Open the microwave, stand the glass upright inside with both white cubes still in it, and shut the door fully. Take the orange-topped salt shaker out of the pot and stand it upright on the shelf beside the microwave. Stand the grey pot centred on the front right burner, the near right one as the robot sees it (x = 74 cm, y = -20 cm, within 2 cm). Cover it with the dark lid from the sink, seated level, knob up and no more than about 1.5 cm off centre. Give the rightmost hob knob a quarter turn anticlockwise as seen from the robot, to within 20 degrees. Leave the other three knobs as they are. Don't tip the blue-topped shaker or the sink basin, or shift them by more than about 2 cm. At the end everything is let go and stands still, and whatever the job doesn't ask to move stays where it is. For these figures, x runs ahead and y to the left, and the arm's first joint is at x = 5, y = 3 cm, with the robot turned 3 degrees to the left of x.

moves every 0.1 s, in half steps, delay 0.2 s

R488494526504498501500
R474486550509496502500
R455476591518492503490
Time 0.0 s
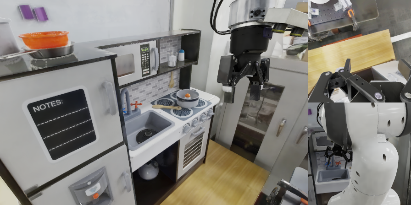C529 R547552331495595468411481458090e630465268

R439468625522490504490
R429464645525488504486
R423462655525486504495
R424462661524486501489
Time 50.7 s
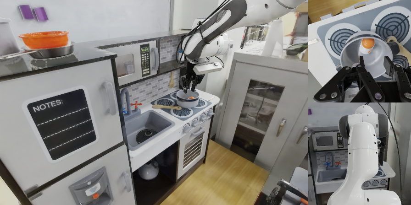C529 R540596443492599512409498460043e590489331

R514504505494508495500
R514500501495508496500
R514500501495508496500
R514500501495508496500
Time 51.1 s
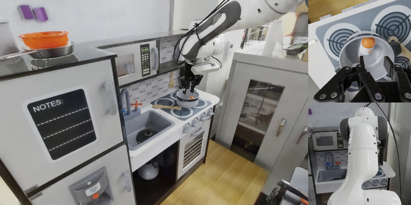C529 R540597444493599510408498460043e589492334

R510502500497506498500
R506502502
hold
hold
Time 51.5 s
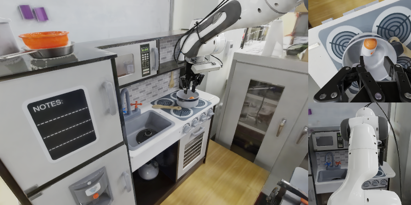C529 R541597444494600508407497464043e589492334

hold
hold
hold
hold
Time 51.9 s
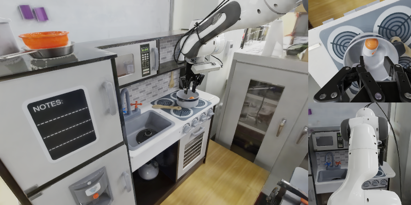C529 R542597444495600508407498464043e589493335

R499510494
R500522493
R503534490500498500500
R506542489
R505536491
R505532494
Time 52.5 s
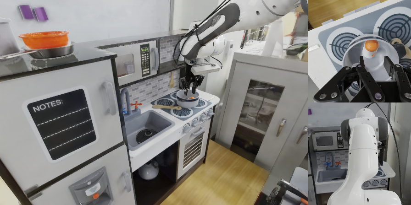C529 R542600443496600507407498464043e589494335

R505526494
R505524494
R503524492504498501500
R503518492
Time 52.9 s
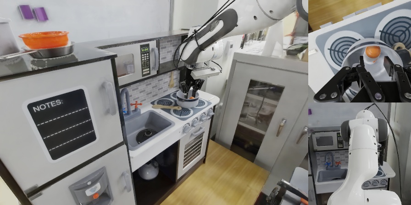C529 R542604442496600506407499464043e588495336

R504518495
R504520495
R504516495
R504514495
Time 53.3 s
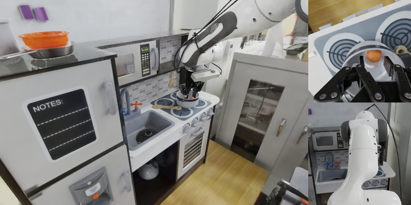C529 R543607442497600506407499464043e588495336

R502508497
R502506497
R501504498
R501504498
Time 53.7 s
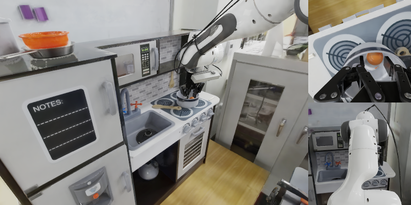C529 R543608442497600506407499464043e588495336

R501502496
R502500494
R502496494
R502492494
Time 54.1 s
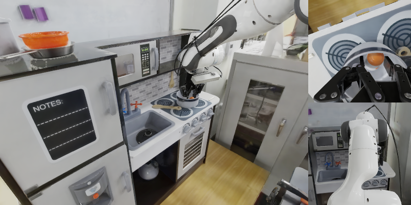C529 R543609442496600508407499464043e588495336

R501492496
R501492496
R500496497
hold
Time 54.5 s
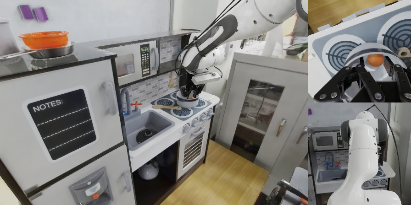C529 R543608441496600508407499463043e588495336

hold
hold
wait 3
R499502502498500499460
R499502502498500499460
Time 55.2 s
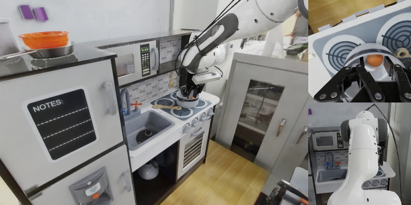C529 R543608441496600508407499463043e588494335

R500502503498500499460
R502502501498500499468
R502502501498500499469
R502502501498500499469
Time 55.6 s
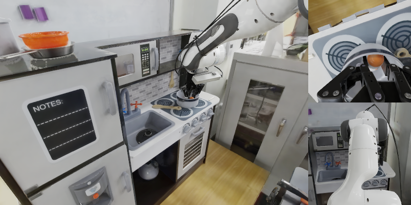C529 R543608441496600508407499463032e588494335

hold
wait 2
R500502503
R499480504
R498460506
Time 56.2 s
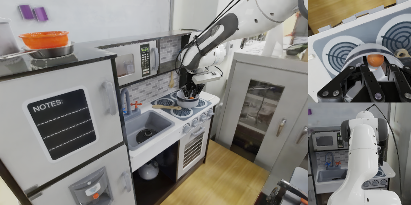C529 R543608440496600507407499463032e588494335

R498422506
R499392504
R501372496504520505490
R504366485504538508490
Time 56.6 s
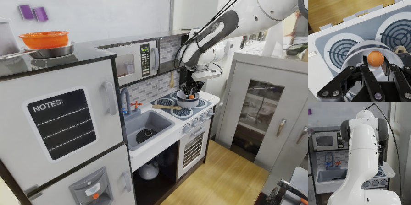C529 R542600442496600507407499463032e589492334

R506388472506566515490
R505414461505584519490
R507438452504596524490
R507452448506602525490
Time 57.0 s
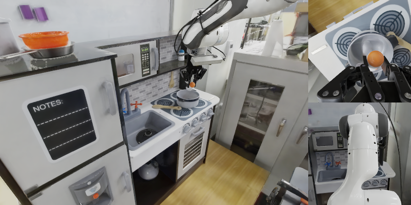C529 R543583442494599511401495491032e591486328

R505454451506604528490
R504454452507604530490
R499450456505604536490
R496448459502604540490
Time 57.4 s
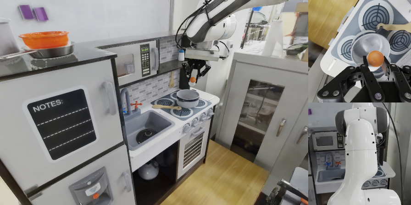C529 R543578438492598517407486534032e593480321

R491448463500602543490
R488448466499602544490
R486450469500600546490
R485450471499600547490
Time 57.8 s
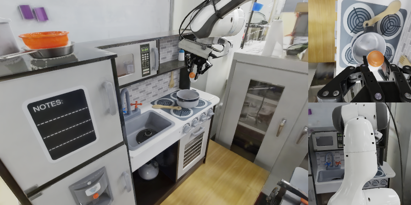C529 R542571436485596523438473574032e595476315

R481452475498600549490
R479452479495598552490
R471452488493596555490
R468454496492594560490
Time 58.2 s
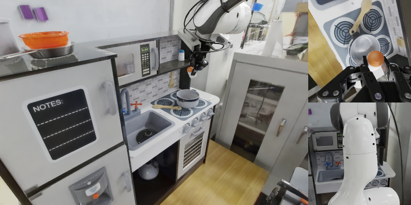C529 R538563435478592532492466594032e598473310

R462458506491592564490
R460460512489590567490
R459462517489588567490
R460464522489586567490
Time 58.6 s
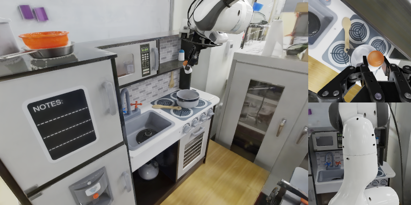C529 R532557437468586539542476588032e598472308

R467470520492572557490
R472478516492560547490
R485488509495540529490
R494494505498526519490
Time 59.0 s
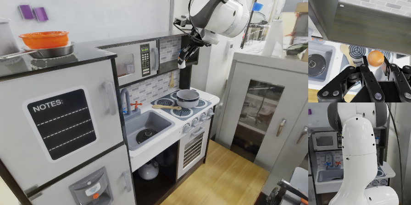C529 R527553440461580546570493572032e597472308

R499494504500518513490
R503494502501514511490
R502494501501512508490
R502496501502510507490
